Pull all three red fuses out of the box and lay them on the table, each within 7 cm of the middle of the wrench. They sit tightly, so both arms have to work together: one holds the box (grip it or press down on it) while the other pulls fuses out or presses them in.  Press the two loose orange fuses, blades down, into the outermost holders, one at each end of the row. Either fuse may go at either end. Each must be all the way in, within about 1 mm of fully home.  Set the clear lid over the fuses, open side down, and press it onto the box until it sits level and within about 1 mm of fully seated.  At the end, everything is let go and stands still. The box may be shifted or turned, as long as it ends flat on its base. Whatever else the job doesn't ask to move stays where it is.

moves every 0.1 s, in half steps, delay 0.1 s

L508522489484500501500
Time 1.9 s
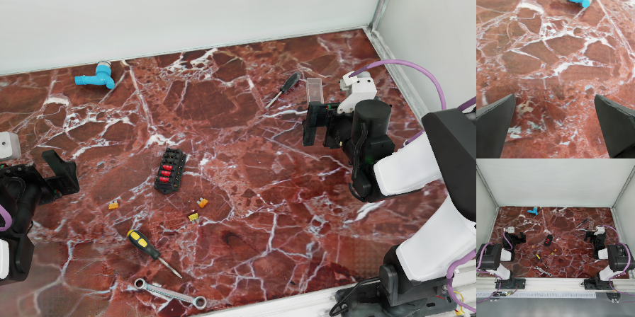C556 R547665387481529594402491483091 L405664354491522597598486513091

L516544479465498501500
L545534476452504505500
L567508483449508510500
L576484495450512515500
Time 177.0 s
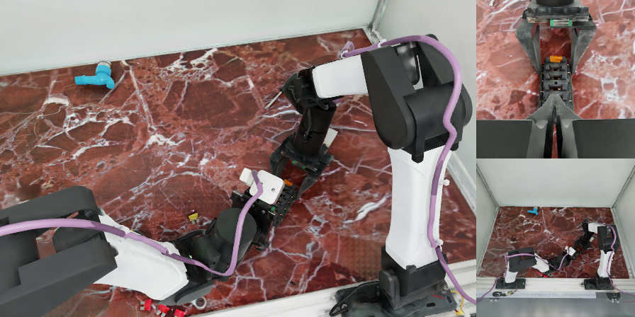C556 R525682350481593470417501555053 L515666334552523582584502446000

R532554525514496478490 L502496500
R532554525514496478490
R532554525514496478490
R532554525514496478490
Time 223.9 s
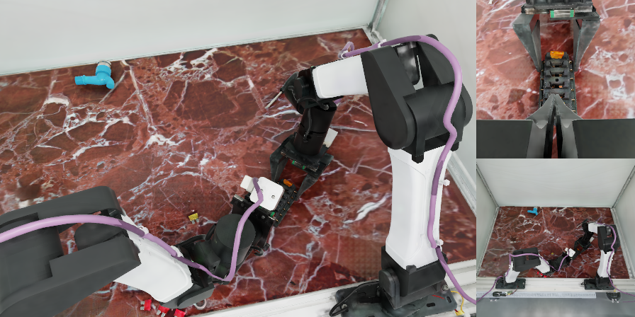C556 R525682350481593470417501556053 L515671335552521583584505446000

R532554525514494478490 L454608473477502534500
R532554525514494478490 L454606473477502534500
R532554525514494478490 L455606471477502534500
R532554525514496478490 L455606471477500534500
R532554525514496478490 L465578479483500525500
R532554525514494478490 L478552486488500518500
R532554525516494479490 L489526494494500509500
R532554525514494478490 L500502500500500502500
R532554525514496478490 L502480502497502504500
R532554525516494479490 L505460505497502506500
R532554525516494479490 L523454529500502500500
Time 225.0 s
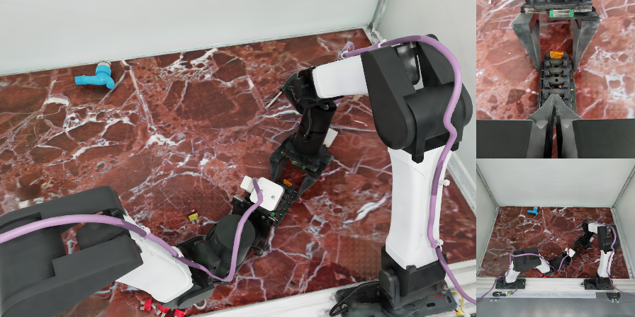C556 R525682350481593470417501556053 L515671335553523582583506445000

R532554525514494478490 L535452548504502493500
R532554525514496478490 L536462554506502489500
R532554525514494478490 L529488551505500495500
R532554525514494478490 L523510539
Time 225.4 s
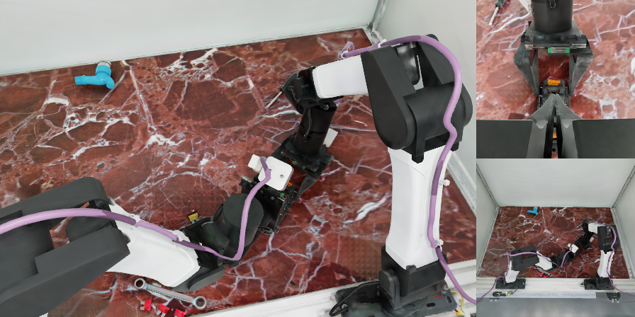C556 R525682350481593470417501556053 L520664342554518582583502445000

R532554525514494478490 L525510538502502500500
R532554525514496478490 L520500532
R532554525516494479490 L515500529
R532554525514494478490 L511504525502498500500
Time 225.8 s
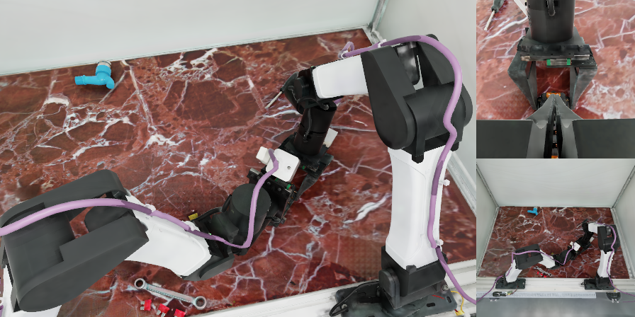C556 R525682350481593470417501556053 L523665346554517582583502445000

R532554525514496478490 L512508523
R532554525514494478490 L510512522
R532554525514494478490 L506508520
R532554525514494478490 L504504521
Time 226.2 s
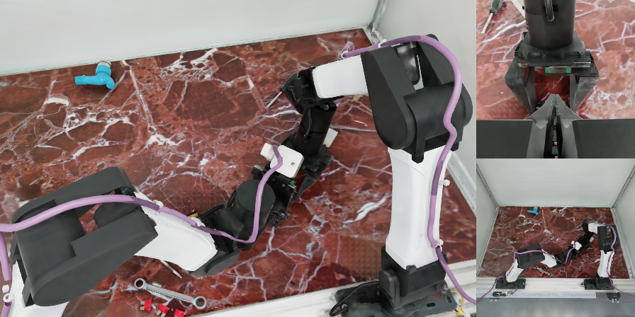C556 R525682350481593470417501556053 L525666349554517582583502445000

R532554525514496478490 L506502522
R532554525514496478490 L505502517
R532554525516494479490 L504504513
R532554525514494478490 L500506508
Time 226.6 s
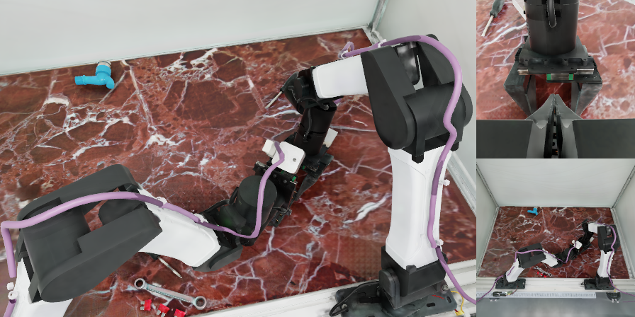C556 R525682350481593470417501556053 L526666350554517583584502445000

R532554525514496478490 L501504506
R532554525514496478490 L500504508
R532554525514496478490 L498502508
R532554525514494478490 L499502506
R532554525516494479490 L499502504
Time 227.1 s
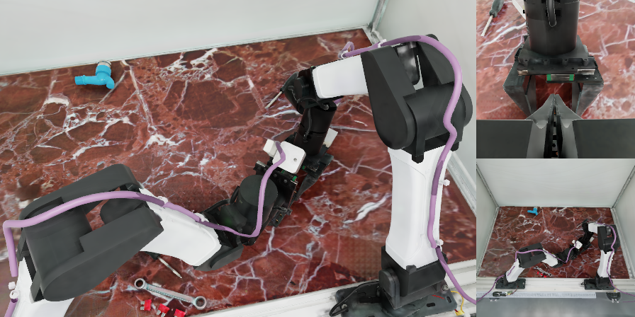C556 R525682350481593470417501556053 L526666351554517583584502445000

R532554525514494478490
R532554525514496478490
R532554525514496478490
R532554525516494479490
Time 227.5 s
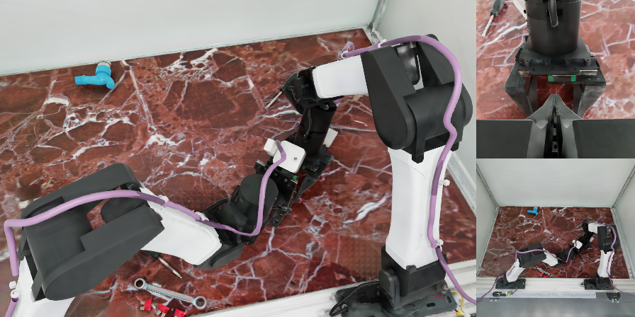C556 R525682350481593470417501556053 L526667351554517583584503445000

R532554525514494478490 L500508500498500500500
R532554525514494478490 L500518502496500501500
R532554525514496478490 L502526502494500501500
R532554525514496478490 L501528504493500503500
R532554525516494479490 L492542498490500508500
R532554525516494479490 L485556491487500514500
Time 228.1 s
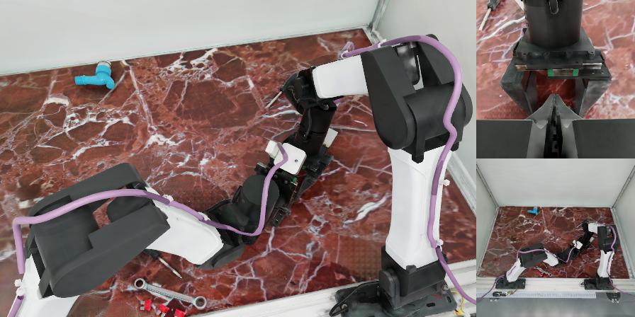C556 R525682350481593470417501556053 L526670352553520582583504445000

R532554525514494478490 L486548489487500512500
R534554525514496478490 L478566486484500517500
R532554525514496478490 L473580480482500521500
R532554525514494478490 L470590478479500524500
R532554525516494479490 L470592478479500524500
R532554525514494478490 L466600475478500528500
R532554525514496478490 L463606472476500530500
R532554525514496478490 L461610470475500532500
R532554525516494479490 L458616467473500533500
R532554525516494479490 L456620467473500533500
R532554525514496478490 L454624464473500535500
R532554525514496478490 L452630464470500537500
R532554525514494478490 L450630464470500537500
R532554525516494479490 L452630464470500537500
R532554525514496478490 L450630464470500537500
R532554525514496478490 L450630462470500537500
R532554525514496478490 L450630462470500537500
R532554525514494478490 L450630462470500537500
R532554525516494479490 L450630462470500537500
R532554525516494479490 L450630462470500537500
R532554525514496478490 L450630462470500537500
R532554525514496478490 L461602470478500530500
R532554525514494478490 L472574478484500521500
R532554525516494479490 L475564481486500520500
R532554525516494479490 L486540489489500512500
R532554525514496478490 L495512495497500504500
R532554525514496478490 L498504498498500502500
R532554525514494478490 L492480490
R532554525514494478490 L485454483498496502500
R521532516509496487490 L467450459498496500540
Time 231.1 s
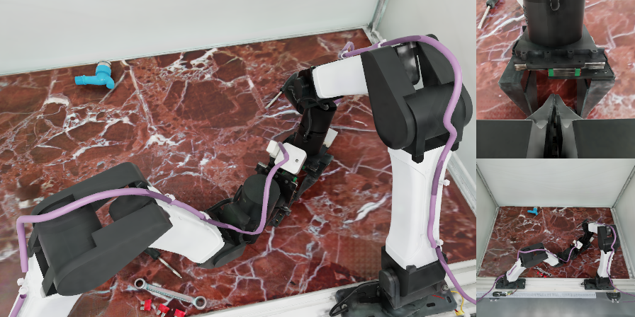C556 R525682350481593470417501556053 L526671352553521582583504445000

R509510506503498494490 L452448435499494496540
R496490497498500502490 L442456419502494490540
R496490497 L461468437502494490540
R498492502 L463468440503494486540
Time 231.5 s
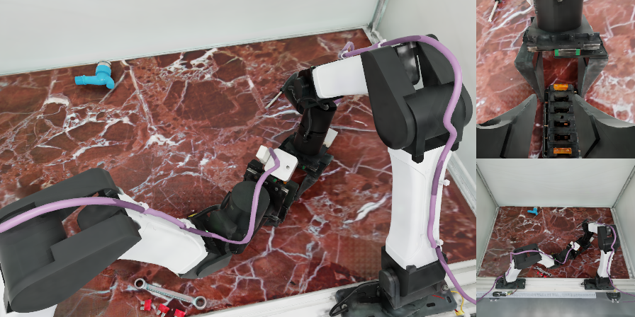C556 R525682350481593470417501556053 L519667344553524582583506445048

R498494502 L459464439503492484535
R498494502 L446462424502492482512
R498494502 L463456440503492482506
R498494502500500500514 L466466442504494480500
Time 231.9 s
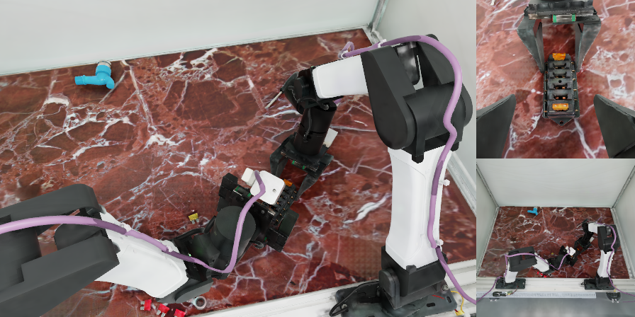C556 R525682350481593470417501556053 L513668334553525581583507444089

R498494502500500500514 L462482444504492480500
R498494502500500500513 L458496445501494484500
R504466491494500499518 L464504446501494486500
R510438482491500496516 L470502455503494484500
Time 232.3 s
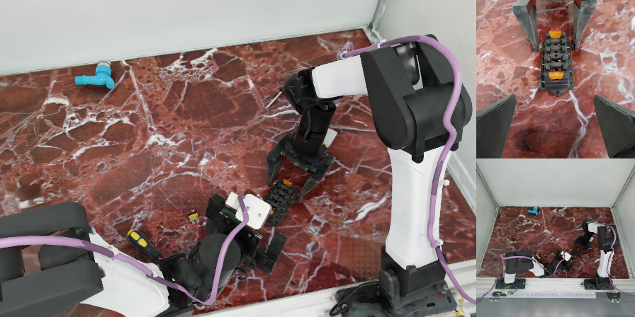C556 R525682350481593469417501556069 L508670324553524581582506444089

R509438483491500496512 L476496469503494484500
R510420490 L479502473500496488500
R513404496498498500500 L481508482499496494500
R514398501 L479516482496496497500
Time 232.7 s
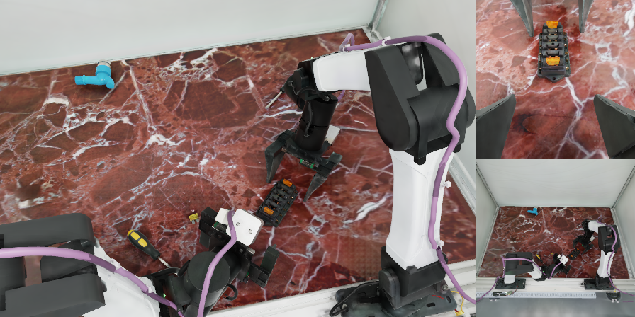C556 R525676348483592464417506555081 L506670321554521581582504444089

R520404522509490498500 L483516484
R529416540513484494500 L486510487496496497500
R537430552516482491500 L485506491499494496500
R544458566521480488479 L485506491499494496500
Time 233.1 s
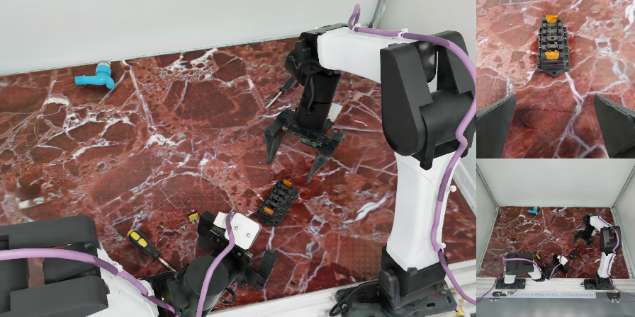C556 R525661355483594470414501552081 L505672319555522581582504443089

R547488570519478485479 L487506491499494496500
R550512577518474483484 L487504493499496496500
R544518566515478485500 L489502494
R545516572517478485500 L492500498
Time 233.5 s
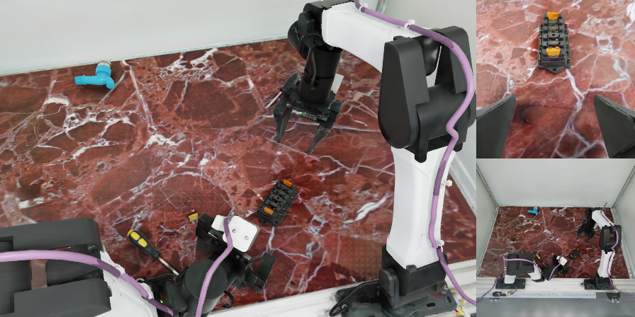C556 R528659364489597478411500545060 L504672319554522581583504444089

R544510578521476486500
R544510596525474487500
R541512579521478488500
R543512580521478488500
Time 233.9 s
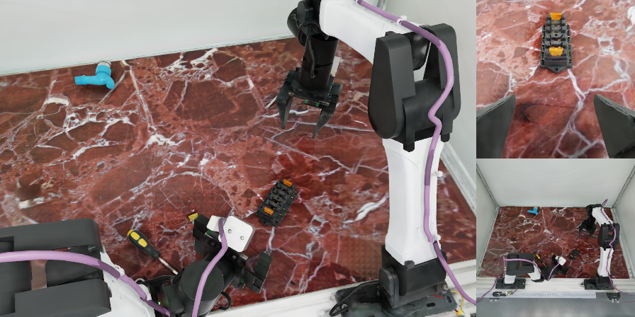C556 R532660376495599486407500536060 L504672319553521582584502445089

R545512584523478488500
R545510601527476489500
R542510588524480491500
R543512590524478491500
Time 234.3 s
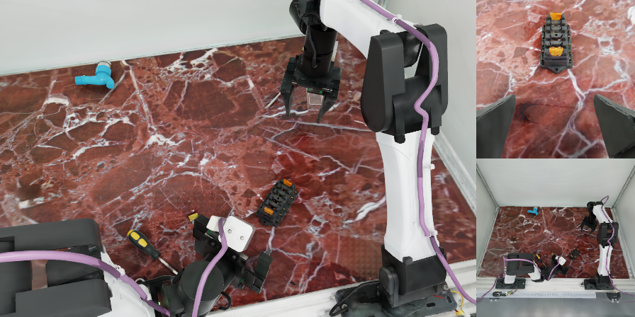C556 R535662387498600495404500528060 L504672319553521582584502445089

R543512592526476491500
R542512606530474492500
R541510592526480491500
R540510596528480491500
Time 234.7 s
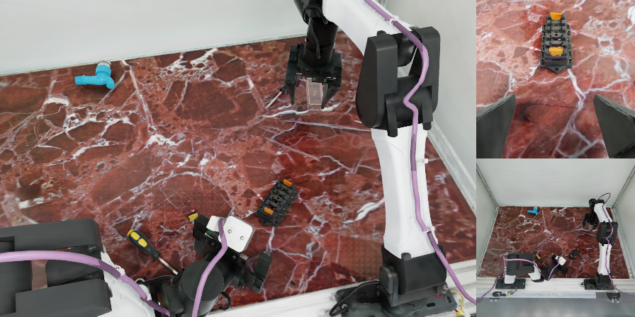C556 R539663398500600504402499518060 L504672319553521582584502445089

R540508598528482491500
R539508601530482494500
R538508595530484494500
R535506570522488494500
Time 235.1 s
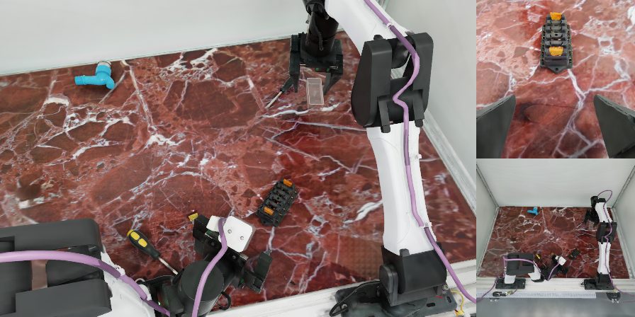C556 R542665409500599514401498510060 L504672319553521582584502445089

R531508561520492494500
R525510558519494496500
R524514554517496495500
R525516550517498495500
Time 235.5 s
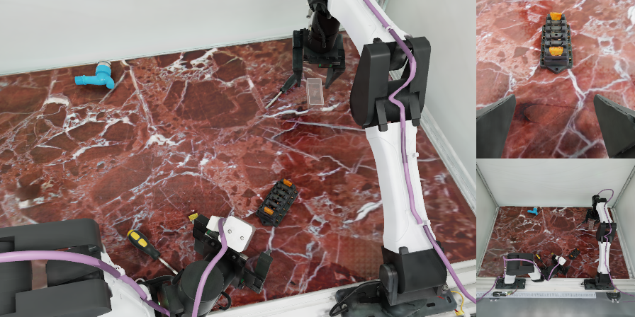C556 R544667415500598519400498506060 L504672319553521582584502445089

R525512550517498497500
R523508547515498497500
R522512535511500496500
R519516526509500496500
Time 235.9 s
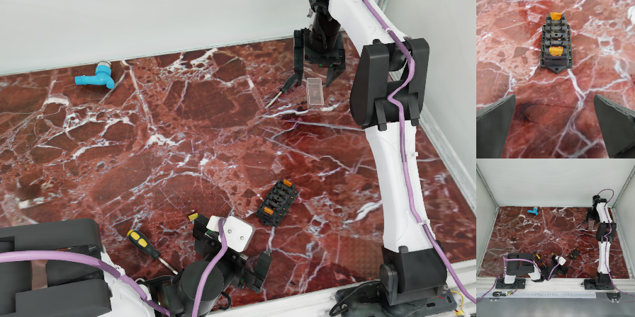C556 R545669418499598522400498506060 L504672319553521582584502445089

R518516514505502495500
R518512514505502495500
R517500518507502495500
R519498520509502496500
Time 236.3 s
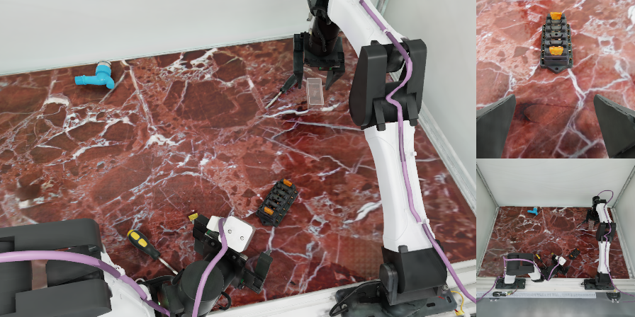C556 R545671418500598520400498506060 L504672319553521582584502445089

R519498520509502496500
R517498520509502496500
R517498520509502496500
R517498518509502498500
R514498513507500497500
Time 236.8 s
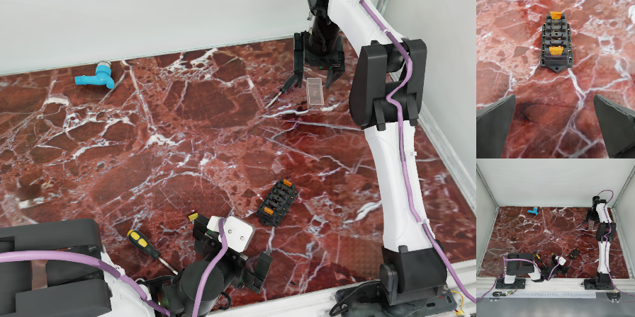C556 R546671419500598522400499506060 L504672319553521582584502445089

R511496508
R503488507
R497486504
R496486501
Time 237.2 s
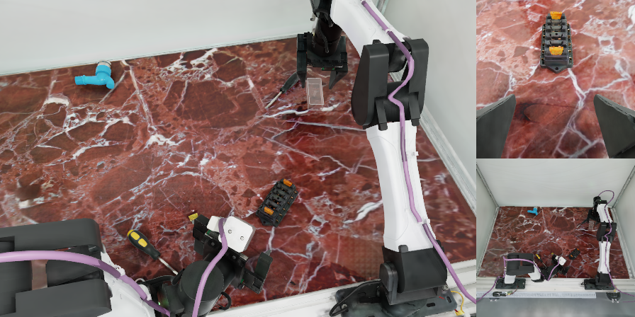C556 R548673421502597523400500506060 L504672319553521582584502445089

R496486499
R496488499
R496488497
R496488497
R496490497
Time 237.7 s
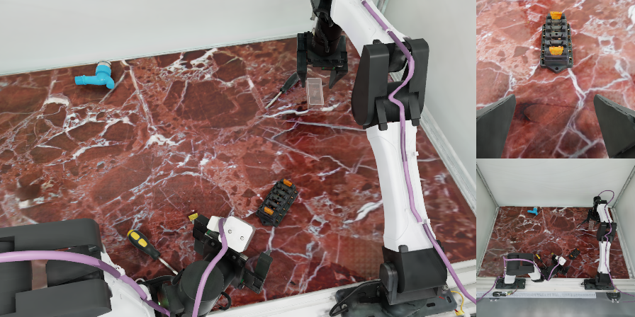C556 R548672420502597524400500506060 L504672319553521582584502445089

R496494499
hold
R498506500
R498506500
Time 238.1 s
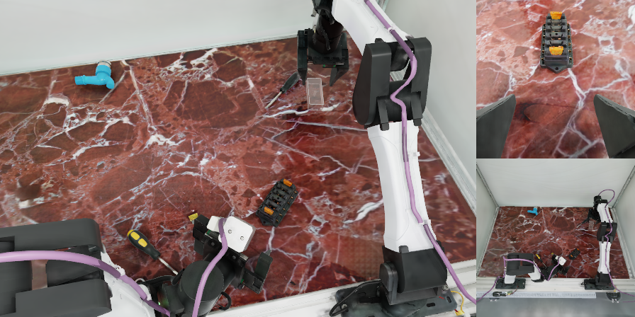C556 R548670421501597525400500506060 L504672319553521582584502445089

R498506498
R500506500
R500506500
R500506500
R501476486494504501500
R501444472490506500500
R488432449484516501523
R473444428477524504523
R465496397464530505517
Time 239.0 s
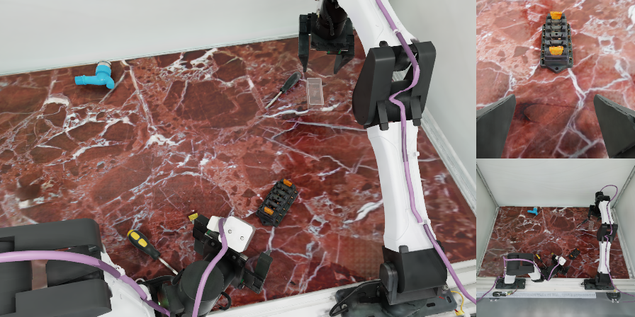C556 R547658419501596526401499510082 L504672319553521582584502445089

R457516386462530507500
R460512401472528507500
R461492419484528509500
R463484431489528512500
